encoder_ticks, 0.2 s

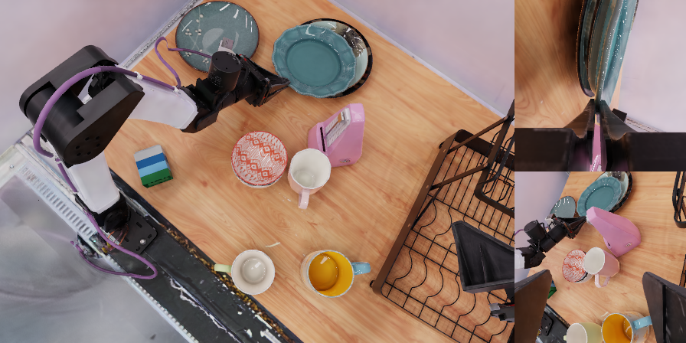R joints 1 68 78 -31 -38 24, 323 -187 358, 73 62 -30, 38 -72 -58, 86. L joints -6 109 43 42 3 -89, 471 216 66, 90 -13 -42, 42 -6 91, 4. Camera 132 2 763, 19 17 -97, 65 -76 0
2056,2821,2932,1696,1612,2323,86,1985,3284,2534,2521,2083,1038,4

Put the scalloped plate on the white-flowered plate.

2056,2821,2932,1696,1612,2323,86,1986,3273,2521,2597,2089,1037,0
